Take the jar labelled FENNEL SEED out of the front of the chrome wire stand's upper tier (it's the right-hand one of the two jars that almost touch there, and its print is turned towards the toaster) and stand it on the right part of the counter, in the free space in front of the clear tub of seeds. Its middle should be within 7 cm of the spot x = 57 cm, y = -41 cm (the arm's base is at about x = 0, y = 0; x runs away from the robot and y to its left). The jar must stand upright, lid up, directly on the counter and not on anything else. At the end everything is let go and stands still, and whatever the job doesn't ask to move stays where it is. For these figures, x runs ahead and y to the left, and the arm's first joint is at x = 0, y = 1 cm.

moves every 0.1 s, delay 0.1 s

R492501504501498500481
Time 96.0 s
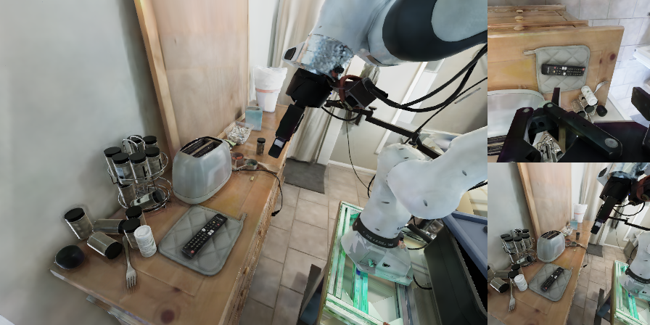C535 R520561342468594485468474409088e660511340

R485502508501497501481
R469503516503493502484
R455503524504490503494
R440504532506487503500
R430504538507485503500
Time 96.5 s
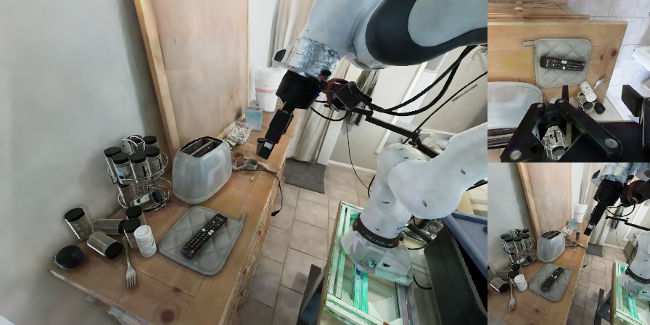C535 R511563347466593485475476406069e652507343

R423505541507484503500
R419505542508483504500
R418505543508483504500
R418505542508483504500
R418505542508483504500
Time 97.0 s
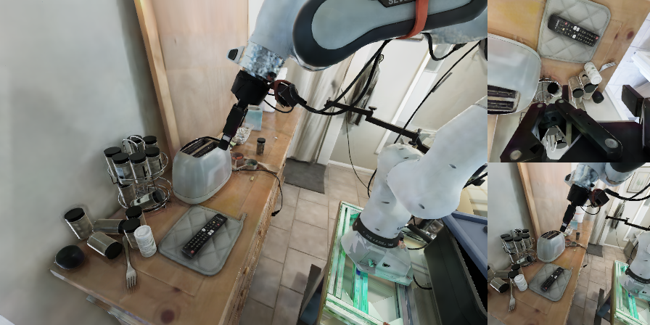C535 R486566361464592486495483402069e628499350

R418504542508483504500
R418505543509483504500
R418506543509483504500
R423507540508484504500
R428508537508485504500
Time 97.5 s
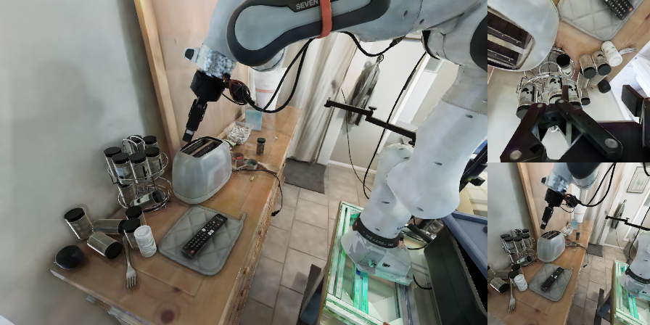C535 R462569373462592487513491401069e605499357

R438507532507487504500
R447505527506489504500
R460502521504491503500
R470499516503493503500
R480497511502495502500
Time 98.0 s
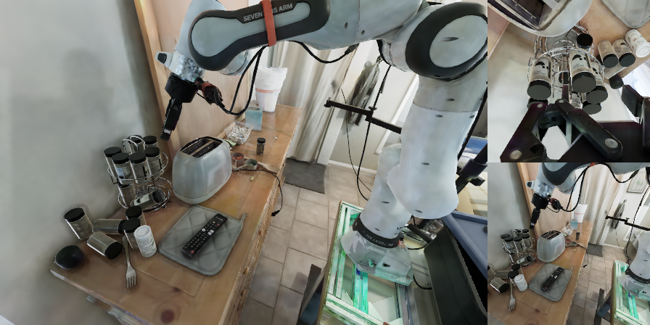C535 R443573383461591487527498404069e587504362

R488496507502497501500
R493495505
R495496504
R497497504
R497498504
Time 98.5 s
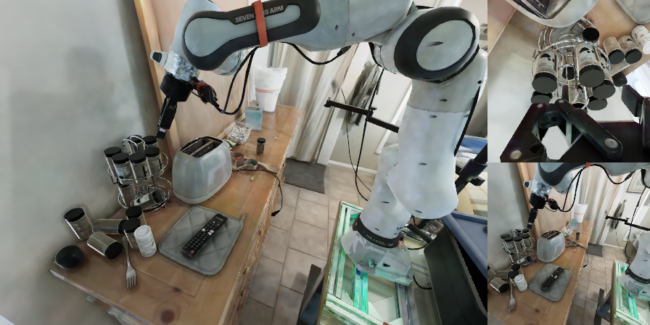C535 R441572384460591488528499404069e584505363

R498499504
R499499503
R501500503
R502500502
hold
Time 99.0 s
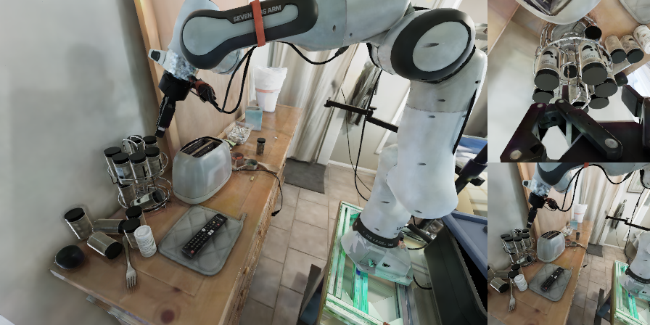C535 R440572385460591488530500404069e583505364

hold
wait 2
R498510494
R496521489
R493531487500499500500
R490537486
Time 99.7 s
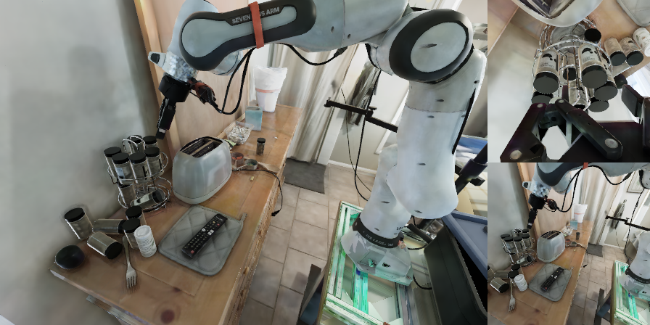C535 R440576384462592487530499405069e581506364

R490529490
R490526492
R491522494500500503500
R492520494500500504500
R493516494500500504500
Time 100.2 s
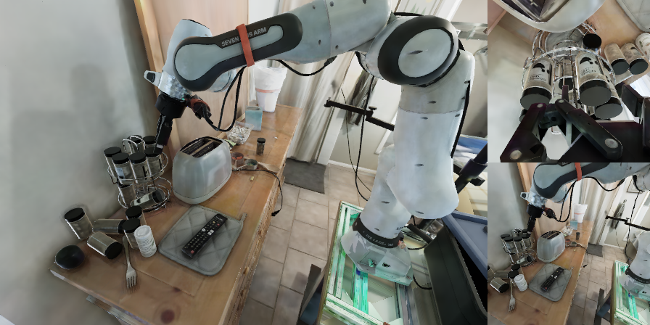C535 R437585382463592487531499405069e578508364

R493514494500501504500
R494512494499501503500
R495511494499501503500
R494510494499501503500
R494509493499501504500
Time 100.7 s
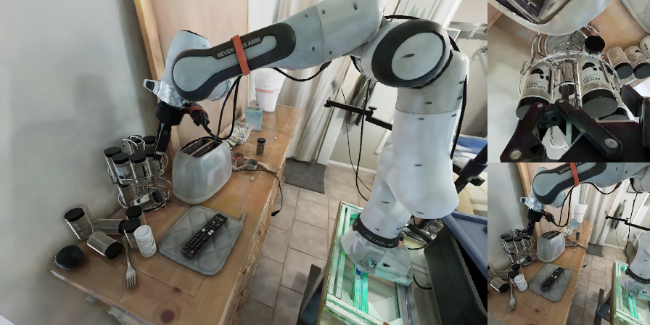C535 R436590382463592487532499405069e575510365

R494508493499501504500
R495508493499501504500
R496506494499501503500
R497504494499501503500
R497502494499501503500
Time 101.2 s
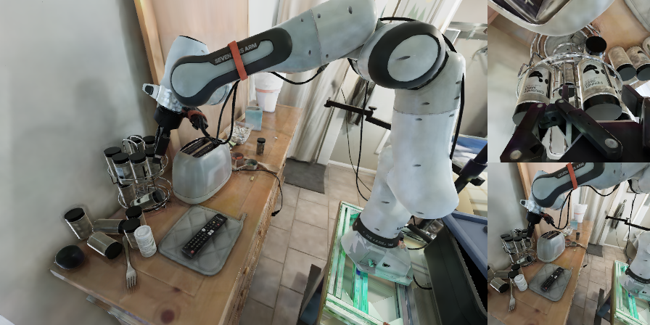C535 R435593381463592487532499405069e574510365

R497501494499501504500
R497501494499501504500
R497501494499501504500
R499501495
R501500496
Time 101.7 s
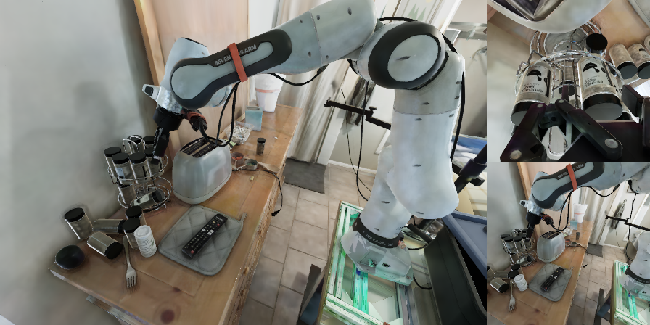C535 R434593381461591487531500405069e574510365

R502499498
R503498499
R503497500
R503497500
R502498500
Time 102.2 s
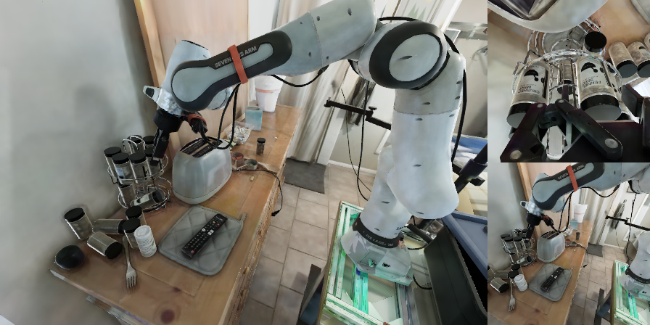C535 R434593380460591487531500405069e574510364

hold
hold
hold
hold
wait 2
R500500501500500499460
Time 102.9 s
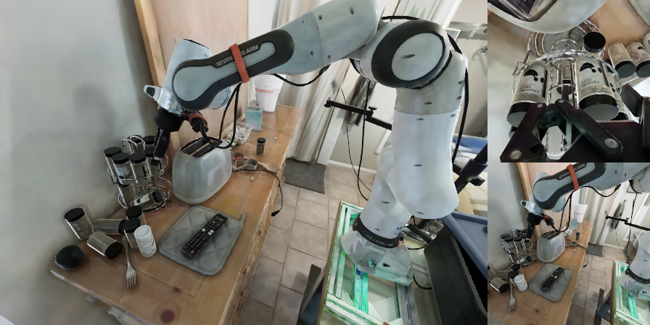C535 R434593380460591487531500405069e575510364

R500500501500500499460
R500500501500500499460
R500500501500500499460
R500500501500500499460
R500500501500500499460
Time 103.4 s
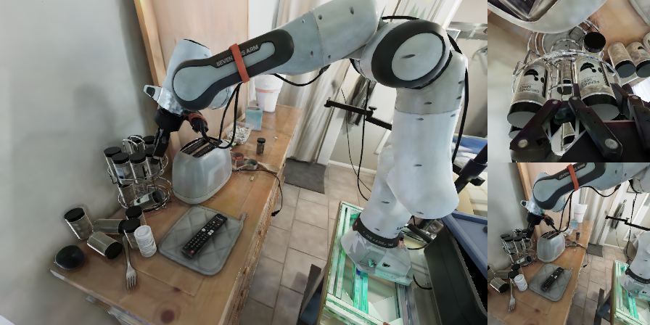C535 R434593380460591487531500405044e575510364

R500500501500500499460
R500500501500500499460
hold
hold
hold
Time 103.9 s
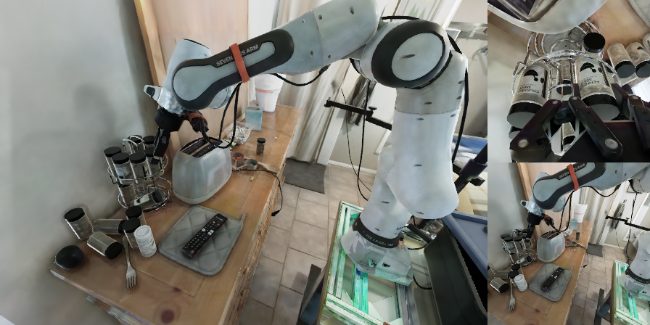C535 R435593380460591487531499405044e575510364

hold
R499494503
R499488505
R500472507
R501458509
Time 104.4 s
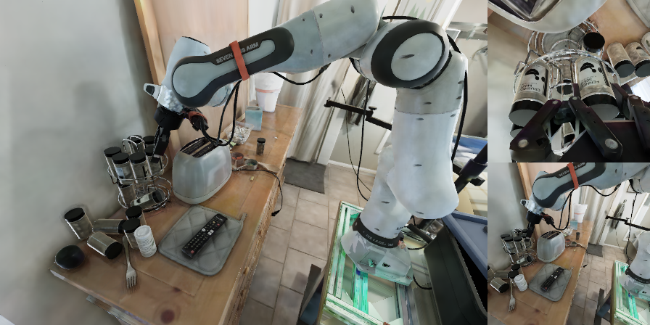C535 R434591381461591486531499405044e576509364

R505447510
R509441510
R509457506
R507476503
R504493500
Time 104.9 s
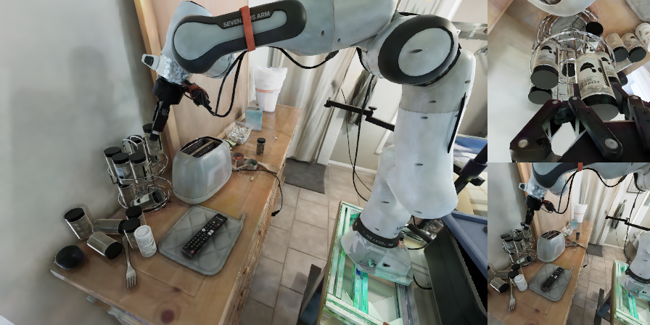C535 R436573384460591486532500405044e579508365

R502501499
R501503500
R500502500
R500502499
R500502499
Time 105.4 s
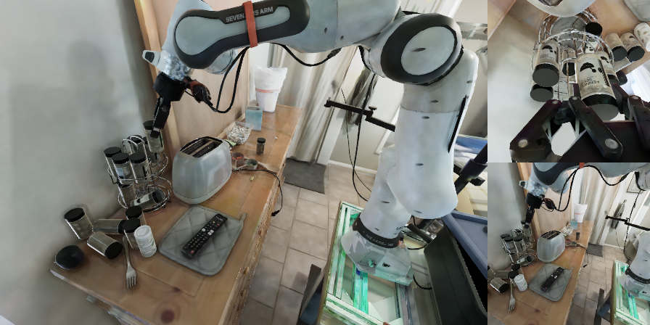C535 R437573384461591487531499405044e579507364

R500502498
R500501498
hold
hold
hold
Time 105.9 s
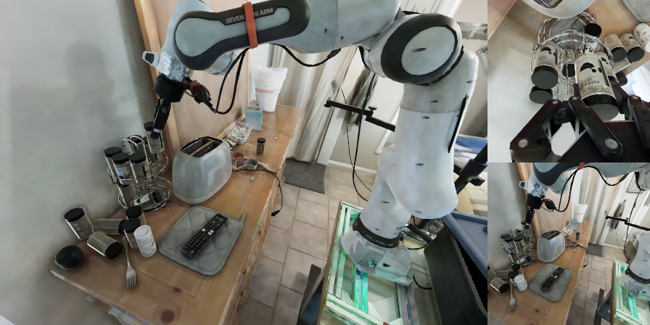C535 R437573384461591487531499405044e580507364

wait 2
R507498507501501501490
R514496513501503501490
R530494526500505501490
R544491537500508501490
R558490550500510501490
R567489556500511501490
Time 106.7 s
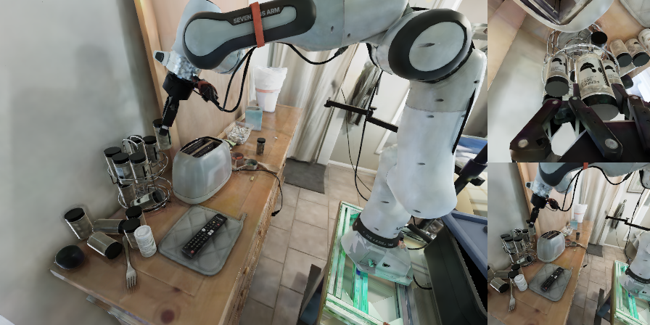C535 R445572394460591490524500403044e586504364

R572491559499512501490
R572493560499511502490
R570496560499511502490
R567498560499510502490
R564500560499510503490
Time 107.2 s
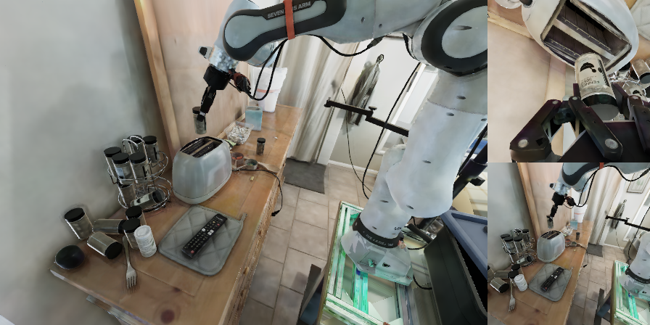C535 R471570419461592498506500400044e601500364

R561500561499510503490
R559502562500510503490
R557502563500509503490
R554504564500509503490
R552506566500509503490
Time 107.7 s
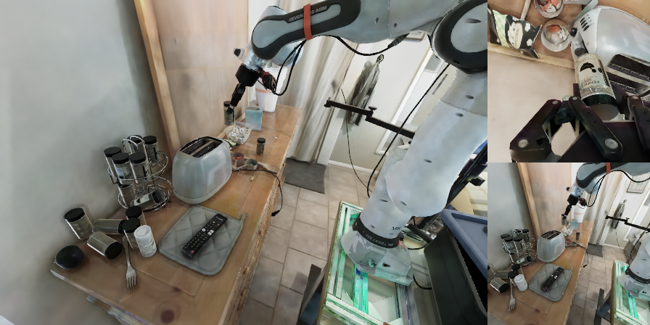C535 R492572443461592504491500400044e609498364

R550508567500510503490
R548510567500510503490
R546514569500510503490
R543518571500509503490
R541524573500509503490
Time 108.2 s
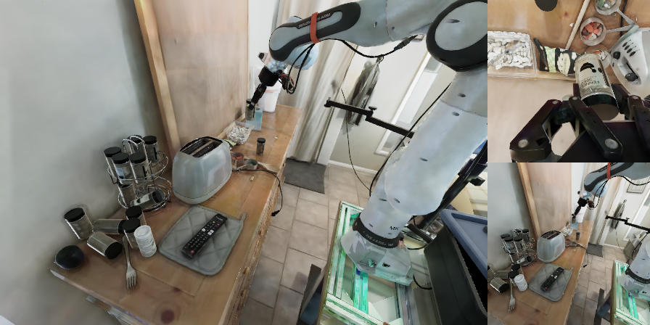C535 R516577471461592511473500404044e610499368

R538527576501510502490
R535532577501510502490
R533536577501510501490
R530545574501510501490
R527552571502510501490
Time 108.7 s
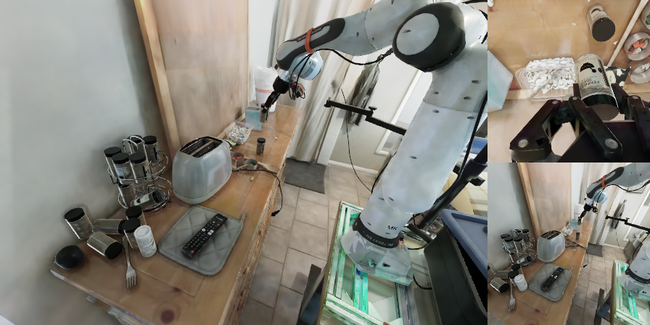C535 R535590495463591516457499410044e604502378

R521558561502509501490
R515560552502508501490
R508557540502507501490
R503552531502506501490
R498544523502504501490
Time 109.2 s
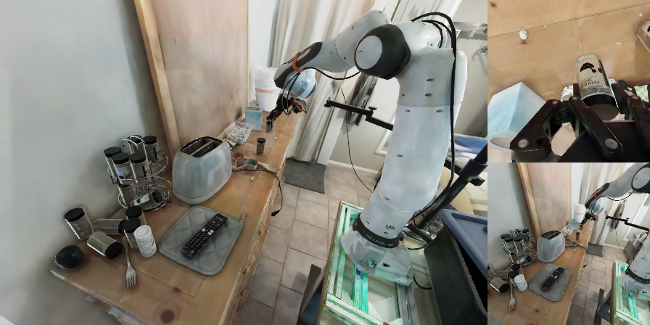C535 R543611510466592521446499416044e595508389

R495536518502503502490
R494528514502501502490
R495523512503500502490
R496517512503499502490
R496513511502498502490
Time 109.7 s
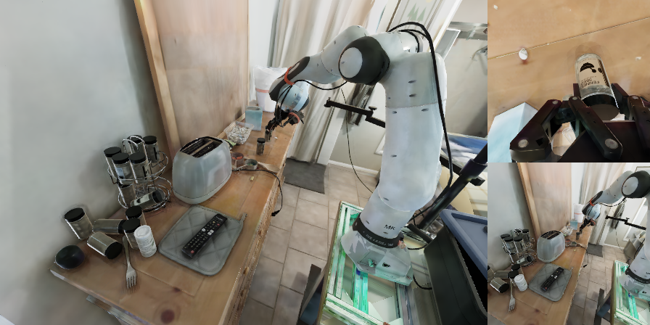C535 R543626512468592523442500419044e590513395

R496510510502498502490
R496507510502498503490
R496504510502498503490
R496501510502498502490
R496500510502498502490
